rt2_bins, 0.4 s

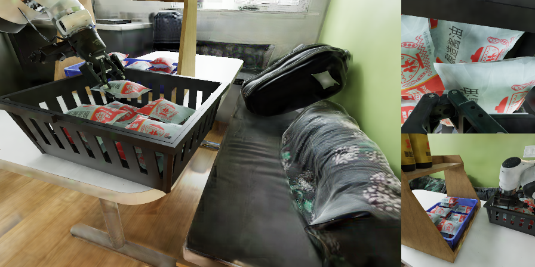R 542 26 109, 24 -43 -87, 88 48 0, 70. Camera 248 -528 323, 67 54 -51, 65 -76 4

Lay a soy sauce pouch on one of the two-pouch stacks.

0 128 128 158 128 128 128 166
